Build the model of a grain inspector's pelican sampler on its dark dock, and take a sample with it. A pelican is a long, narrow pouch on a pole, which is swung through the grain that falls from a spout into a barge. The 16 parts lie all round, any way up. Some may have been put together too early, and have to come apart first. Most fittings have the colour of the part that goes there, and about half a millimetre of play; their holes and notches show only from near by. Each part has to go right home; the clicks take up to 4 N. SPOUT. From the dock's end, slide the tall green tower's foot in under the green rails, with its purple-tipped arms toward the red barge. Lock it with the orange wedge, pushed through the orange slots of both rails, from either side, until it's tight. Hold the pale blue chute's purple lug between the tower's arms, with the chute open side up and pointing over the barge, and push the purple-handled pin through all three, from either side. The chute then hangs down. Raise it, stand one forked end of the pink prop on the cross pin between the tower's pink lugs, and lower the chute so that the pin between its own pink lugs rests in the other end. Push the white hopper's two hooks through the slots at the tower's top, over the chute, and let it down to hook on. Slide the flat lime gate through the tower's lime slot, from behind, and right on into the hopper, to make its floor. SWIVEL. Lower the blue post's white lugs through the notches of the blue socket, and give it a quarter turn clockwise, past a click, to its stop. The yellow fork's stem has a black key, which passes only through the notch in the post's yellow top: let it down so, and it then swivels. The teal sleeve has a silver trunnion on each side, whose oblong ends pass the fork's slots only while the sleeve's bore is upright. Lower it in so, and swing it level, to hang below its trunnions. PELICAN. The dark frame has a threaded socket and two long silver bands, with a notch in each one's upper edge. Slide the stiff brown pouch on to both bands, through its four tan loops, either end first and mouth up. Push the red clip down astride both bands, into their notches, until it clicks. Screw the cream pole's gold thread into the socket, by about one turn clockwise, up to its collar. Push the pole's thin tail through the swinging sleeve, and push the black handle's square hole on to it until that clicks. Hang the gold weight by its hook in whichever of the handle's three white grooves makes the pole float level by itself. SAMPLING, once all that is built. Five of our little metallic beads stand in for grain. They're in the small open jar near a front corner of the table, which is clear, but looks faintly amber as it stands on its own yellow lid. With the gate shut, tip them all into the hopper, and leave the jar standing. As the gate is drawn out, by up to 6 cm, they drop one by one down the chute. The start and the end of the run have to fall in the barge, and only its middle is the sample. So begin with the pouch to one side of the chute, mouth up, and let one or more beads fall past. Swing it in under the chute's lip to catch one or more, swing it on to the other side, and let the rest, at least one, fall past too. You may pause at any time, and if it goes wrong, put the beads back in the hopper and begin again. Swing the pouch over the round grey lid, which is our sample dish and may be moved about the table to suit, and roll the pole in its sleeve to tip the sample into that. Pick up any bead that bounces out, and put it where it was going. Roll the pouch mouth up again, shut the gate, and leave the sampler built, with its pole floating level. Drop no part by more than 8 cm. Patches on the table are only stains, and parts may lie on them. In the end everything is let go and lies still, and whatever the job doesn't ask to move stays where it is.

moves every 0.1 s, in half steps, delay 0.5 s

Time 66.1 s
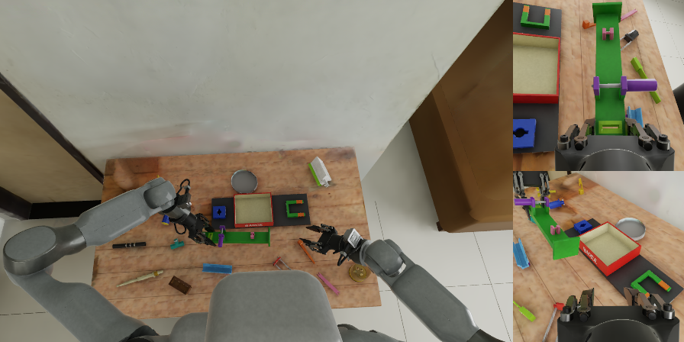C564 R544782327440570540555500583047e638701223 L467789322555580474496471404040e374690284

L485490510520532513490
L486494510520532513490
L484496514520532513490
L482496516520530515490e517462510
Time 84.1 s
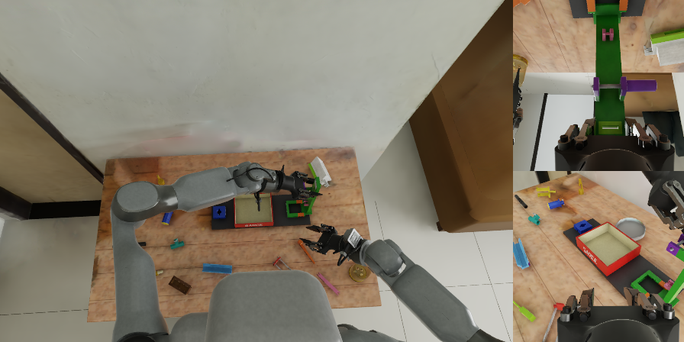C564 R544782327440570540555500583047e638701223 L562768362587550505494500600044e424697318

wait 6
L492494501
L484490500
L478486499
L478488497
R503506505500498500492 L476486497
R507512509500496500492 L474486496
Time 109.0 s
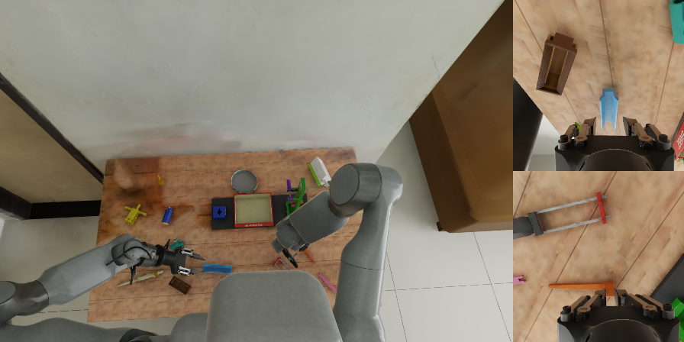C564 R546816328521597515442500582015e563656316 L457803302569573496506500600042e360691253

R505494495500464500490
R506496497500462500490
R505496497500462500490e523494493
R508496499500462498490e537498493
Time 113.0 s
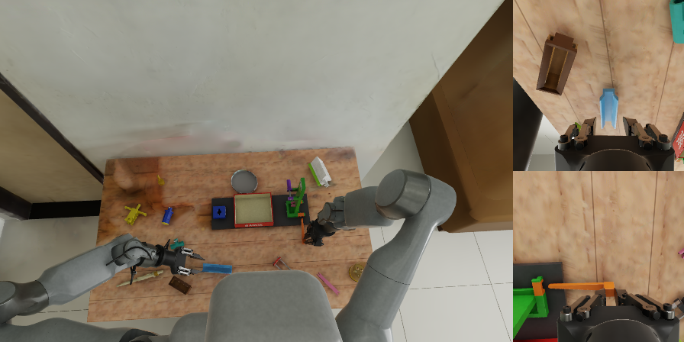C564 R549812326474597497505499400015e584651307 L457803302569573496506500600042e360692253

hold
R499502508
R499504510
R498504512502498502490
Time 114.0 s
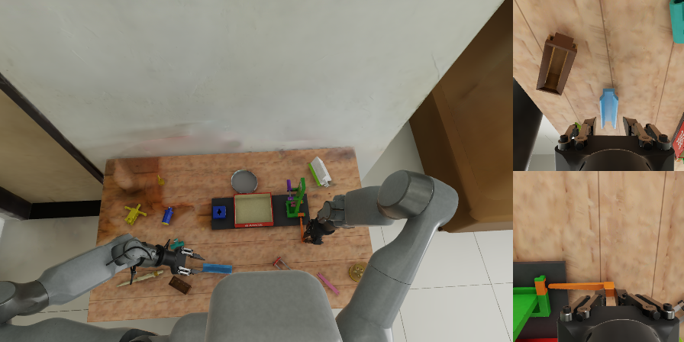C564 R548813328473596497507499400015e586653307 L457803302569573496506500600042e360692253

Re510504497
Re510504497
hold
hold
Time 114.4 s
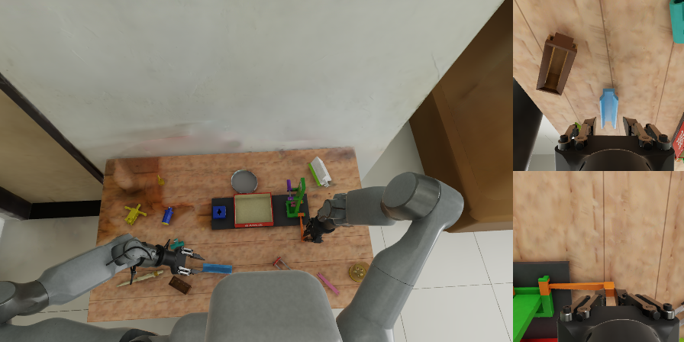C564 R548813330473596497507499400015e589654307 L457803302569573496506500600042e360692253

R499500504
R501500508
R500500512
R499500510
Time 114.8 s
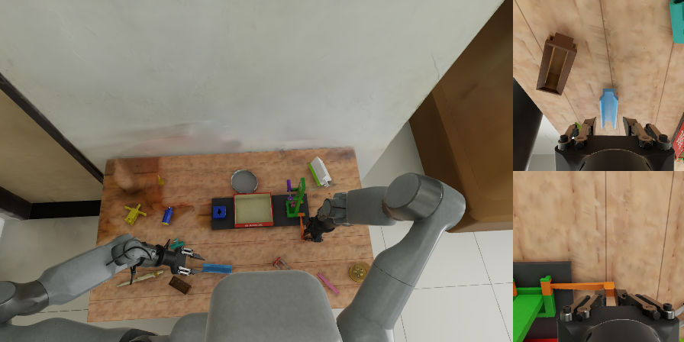C564 R548813330473596497507499400015e590655307 L457803302569573496506500600042e360692253

R499500510
R499500510e510508499
R500500512e512508498
R499500510
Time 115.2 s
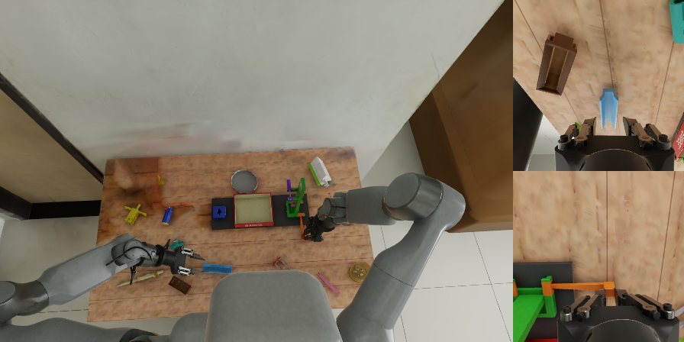C564 R548813331473596497507499400015e590655307 L457803302569573496506500600042e360692253

R501500510
R500500512
R500500514
R499500510
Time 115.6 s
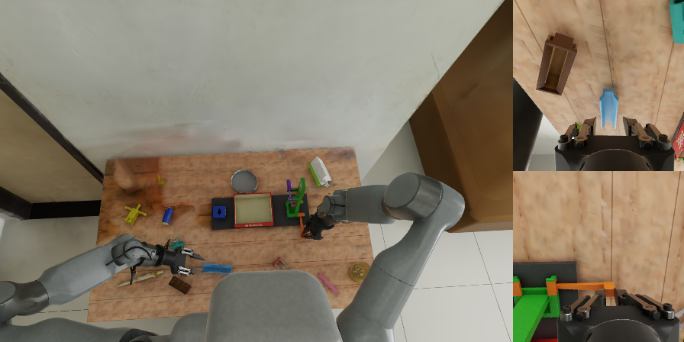C564 R548813333473596497507499400015e590655307 L457803302569573496506500600042e360692253

R499500510
R499500510
R500500512
R499500510
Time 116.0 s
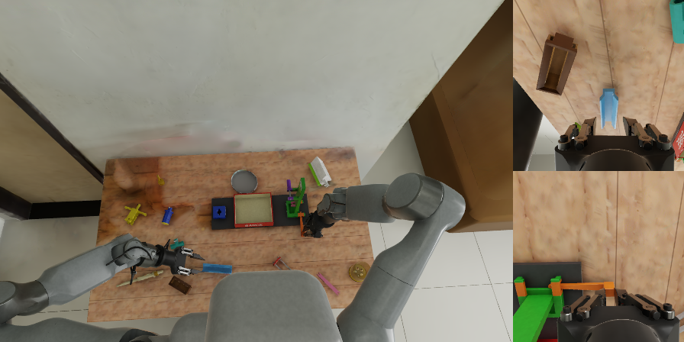C564 R548813334473596497507499400015e591656307 L457803302569573496506500600042e360692253

R499500510
R498500512
R500500512
R501500510
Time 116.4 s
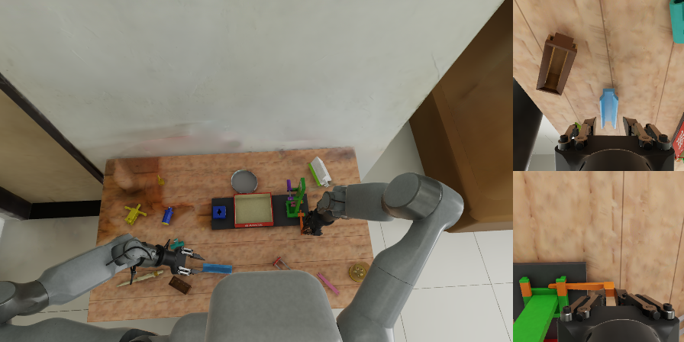C564 R548813336473596497507499400015e591657307 L457803302569573496506500600042e360692253

R499500510
R498500512
R498500512
R499500510
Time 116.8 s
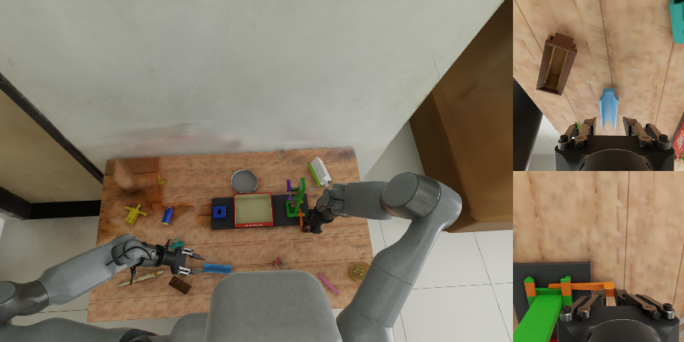C564 R548813338473596497507499400015e590657308 L457803302569573496506500600042e360692253

R499500510
R499500510
R498500512
R499500510
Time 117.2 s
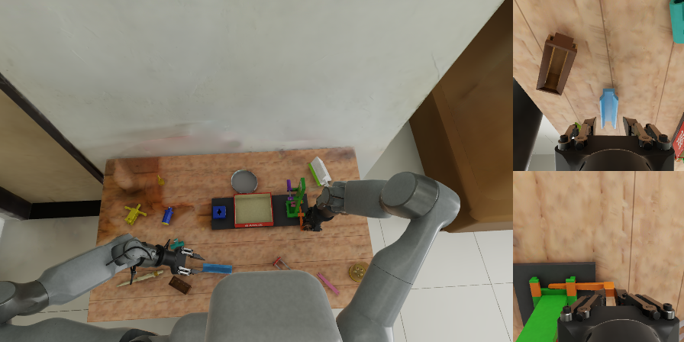C564 R548813340473596497507499400015e590658308 L457803302569573496506500600042e360692253

R499500510
R499500510
R498500512
R498500512
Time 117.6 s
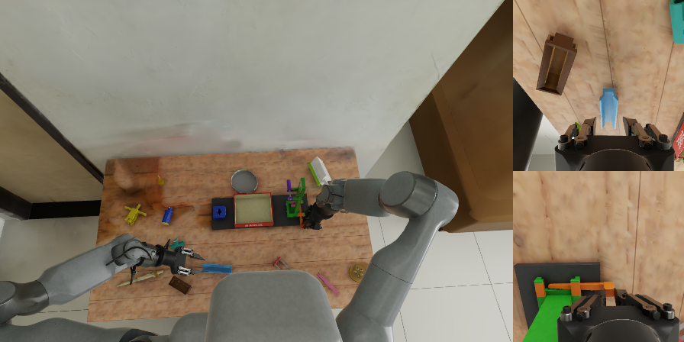C564 R548813342473596497507499400015e589658309 L457803302569573496506500600042e360692253

R500500500
R500500500
hold
hold
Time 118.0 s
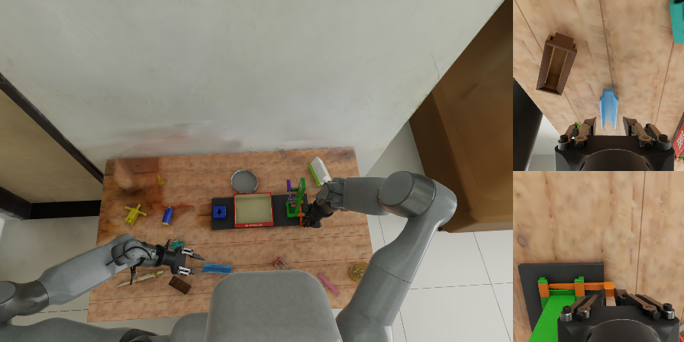C564 R548813343473596497507499400015e589658309 L457803302569573496506500600042e360692253

hold
hold
hold
R500498500498502500490
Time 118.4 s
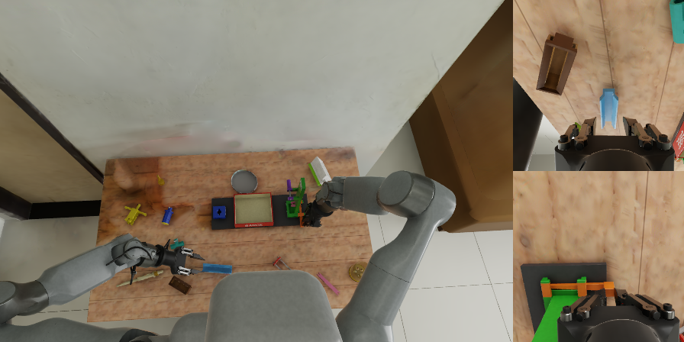C564 R548814344473596497507499400015e589659310 L457803302569573496506500600042e360692253

R500498502
R499500504
R499500506
R499500508
R499500508
R499500506
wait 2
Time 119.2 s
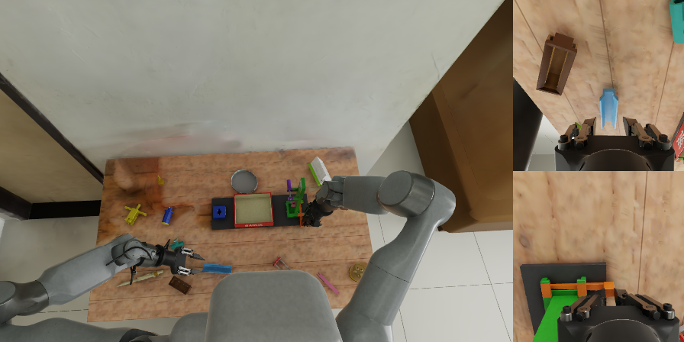C564 R548813344473596496507498400015e589659310 L457803302569573496506500600042e360692253

hold
R499500506
R501500510
R501500510
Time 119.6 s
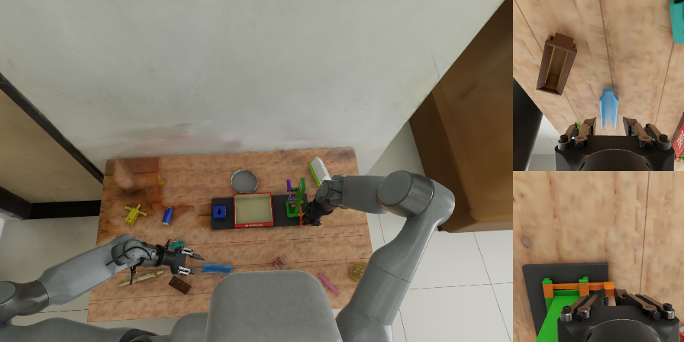C564 R548813345473596496506498400015e588659310 L457803302569573496506500600042e360692253

R499500506
R499500506
R499500508
R499500510
R499500506
R499500506
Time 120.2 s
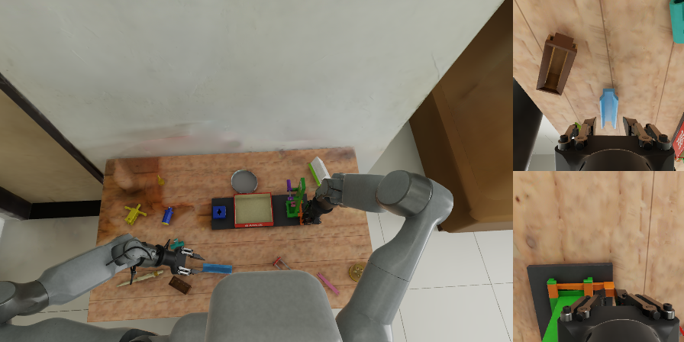C564 R548814347473596497506498400015e588660310 L457803302569573496506500600042e360692253

R499500508
R499500510
R499500508
R500500500
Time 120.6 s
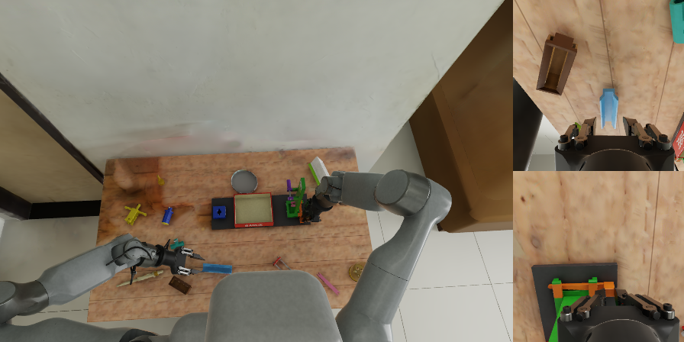C564 R548814348473596497506498400015e588660311 L457803302569573496506500600042e360692253

hold
hold
hold
hold
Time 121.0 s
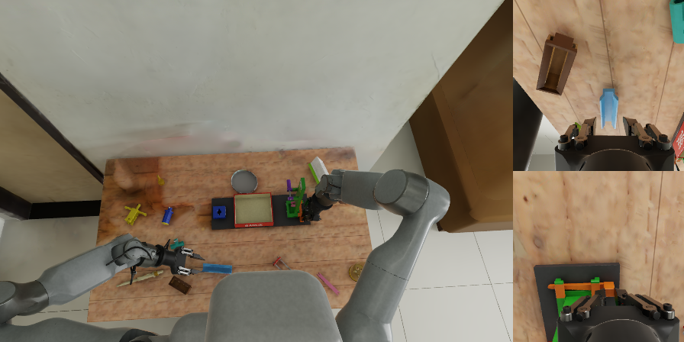C564 R548814349473596496506498400015e587661311 L457803302569573496506500600042e360692253

R500498500500500500514
R500498500500500500508
R500498500500500500505
hold
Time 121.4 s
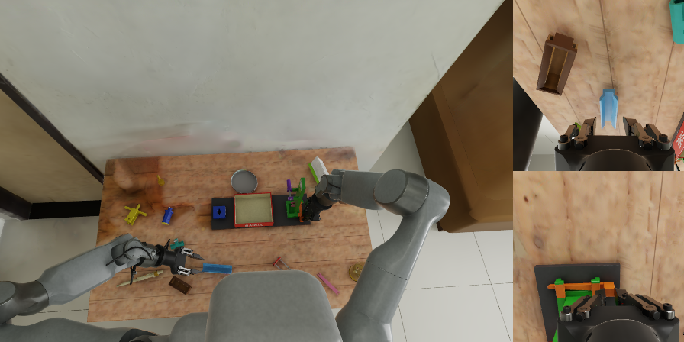C564 R548814349473596496506498400015e587661311 L457803302569573496506500600042e360692253

hold
hold
hold
hold
R508476501
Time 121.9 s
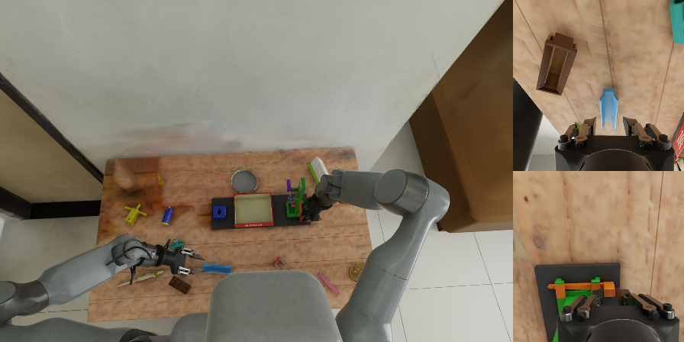C564 R548814349473596496506498400023e587661311 L457803302569573496506500600042e360692253

R514450502
R519430509495506505500
R517424510488512511500
R516440518484520514500
R511456524481524518500
R507470521479526521500
R508476517477526521500
R508478515477526521500
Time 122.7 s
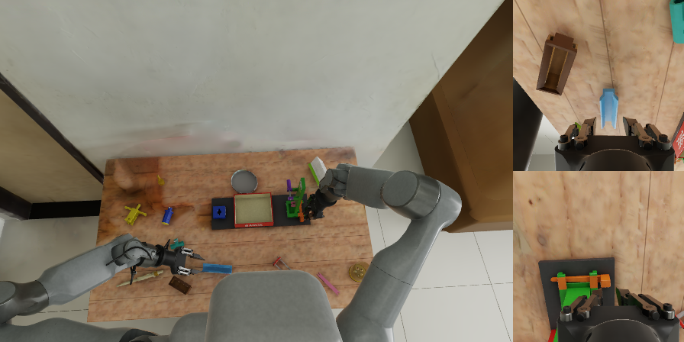C564 R549803349470595493504494400022e590656307 L457803302569573496506500600042e360692253

R508480517477526519500
R508482515475526519500
R508482515475526521500
R508482515477526521500
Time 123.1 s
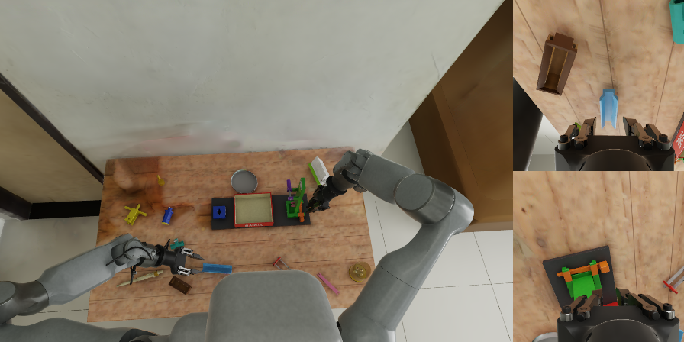C564 R550794352456589485490479403022e596658305 L457803302569573496506500600042e360692253

R510484514477526519500
R508482513477524519500
R508482513477524521500
R506484513475526521500
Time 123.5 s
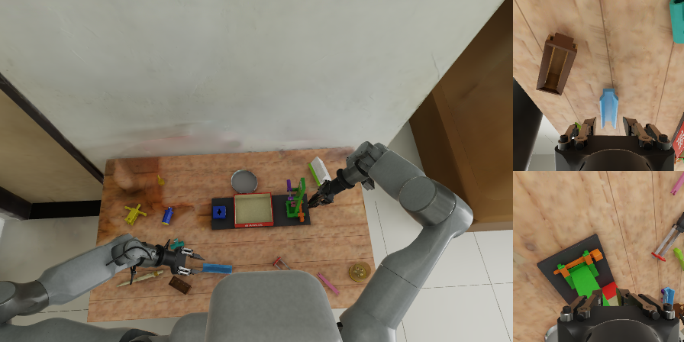C564 R550788355440578480478460411022e600666306 L457803302569573496506500600042e360692253

R509486511475526519500
R509484511475524519500
R507482511475524521500
R507484511477526521500e528542484
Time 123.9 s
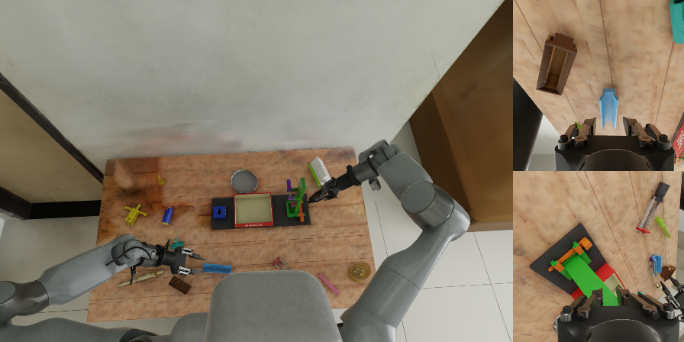C564 R551782357426564480471442424022e603674306 L457803302569573496506500600042e360692253

R507484511477526519500e538544473
R506480513477526521500
R506480513477526521500
R505482511475526523500
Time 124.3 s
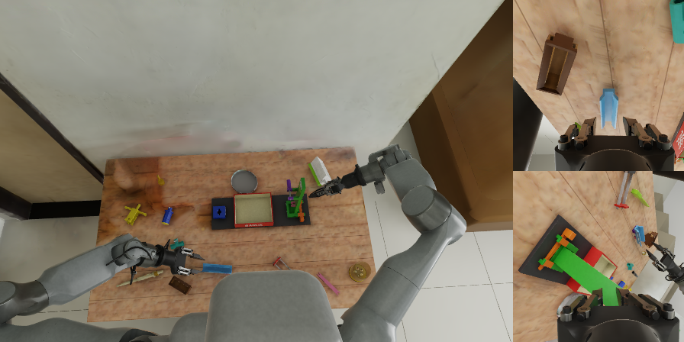C564 R551777360414549484468425441022e607682306 L457803302569573496506500600042e360692253

R503482510475524523500e530530470
R501482510475524523500
R499484510475526521500
R492490511475526519500
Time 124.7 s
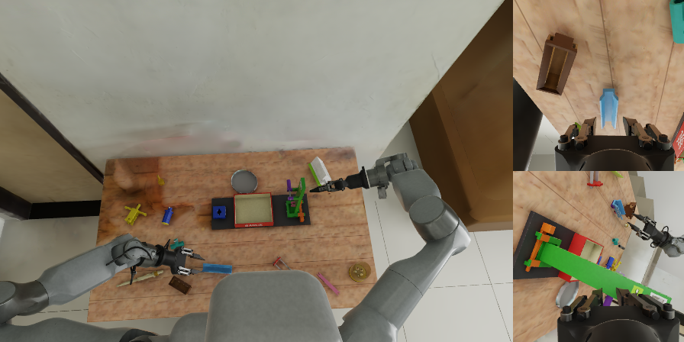C564 R551773363406534493471413461022e612689301 L457803302569573496506500600042e360692253

R488492511477524521500
R479506507484514514500
R473520502491506505500
R471518502495502503500
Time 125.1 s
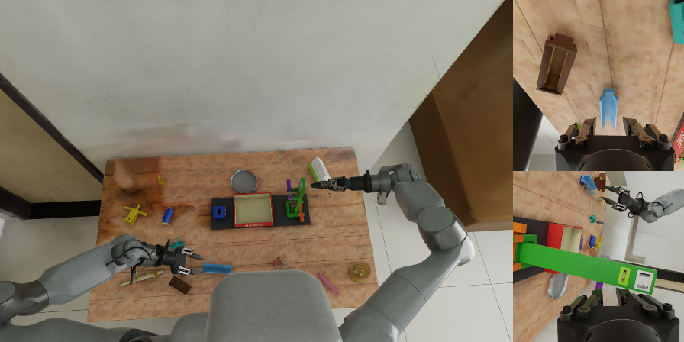C564 R551768367402519506481404482022e617694297 L457803302569573496506500600042e360692253

R476514501
R480516499498502502500
R484514502
R488510498
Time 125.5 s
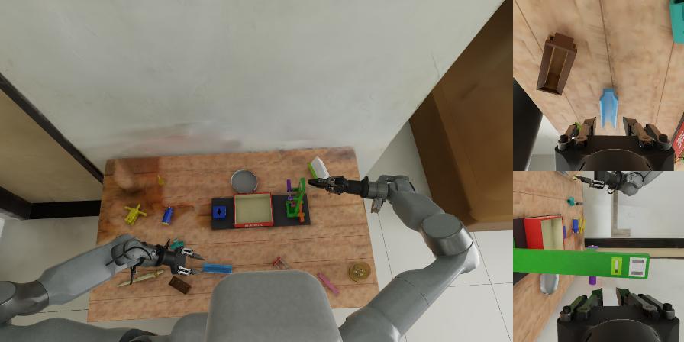C564 R549767369402509518490401496022e620696294 L457803302569573496506500600042e360692253

R490508501
R490508501498500500500
R488510500
R488510500498500502500
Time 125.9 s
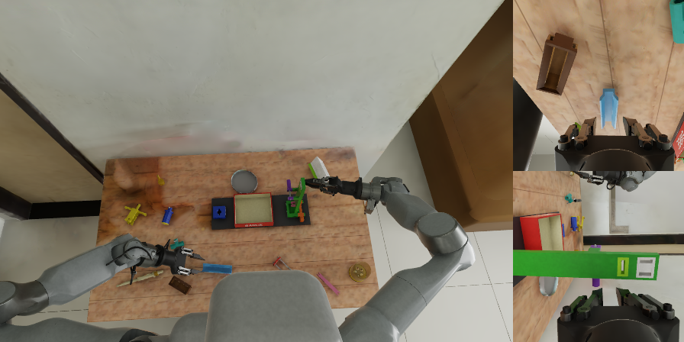C564 R544769370402508519492400498022e619697295 L457803302569573496506500600042e360692253

R492508499
R496506497
hold
hold
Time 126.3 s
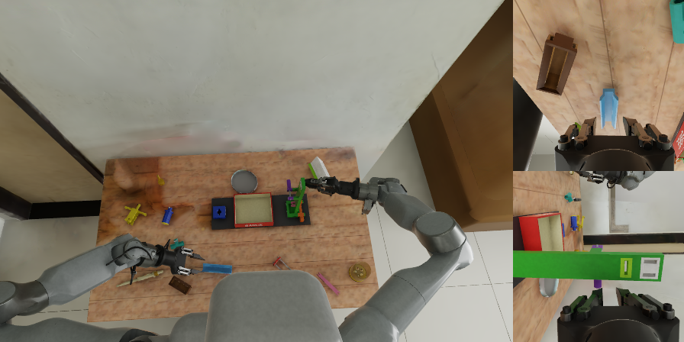C564 R543770371402508520492400498022e618698296 L457803302569573496506500600042e360692253

hold
R485512504
R475518507
R469522504498500498500
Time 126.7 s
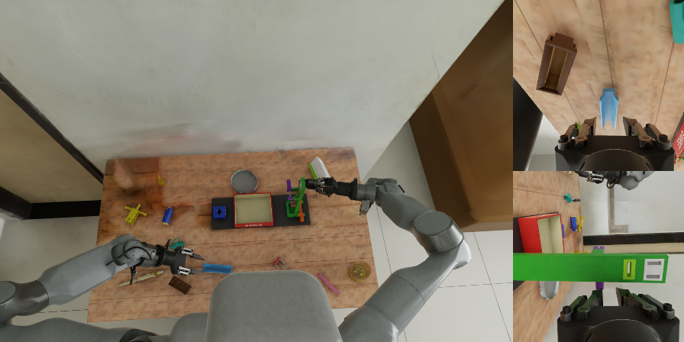C564 R541771371402507519492400499022e617699297 L457803302569573496506500600042e360692253

R475518503
R480512501
R486510500
R488506500
R488504500
R488502500
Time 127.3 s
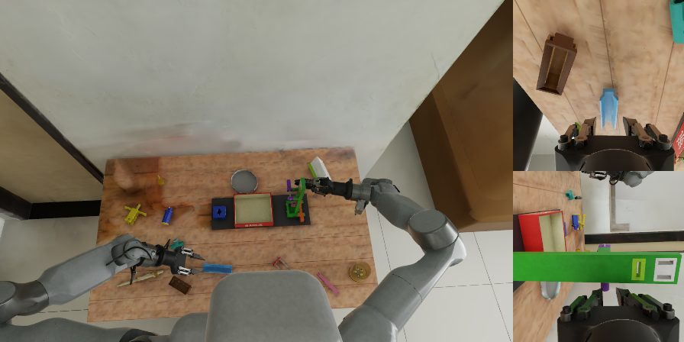C564 R537774372402508520492400499022e616700298 L457803302569573496506500600042e360692253

R488502500
R488502502
R486502500
R490502499
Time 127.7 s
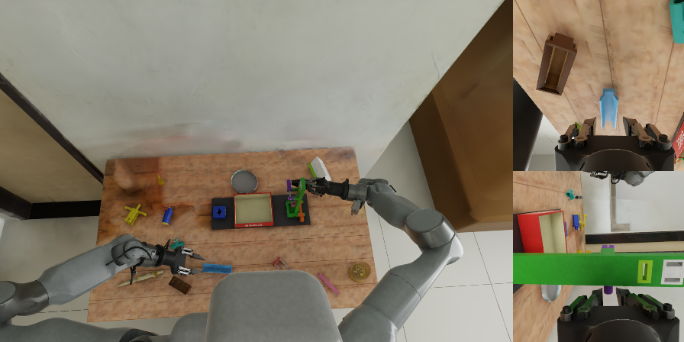C564 R535775372402508520492400500022e615701299 L457803302569573496506500600042e360692253

R494502499
hold
hold
hold
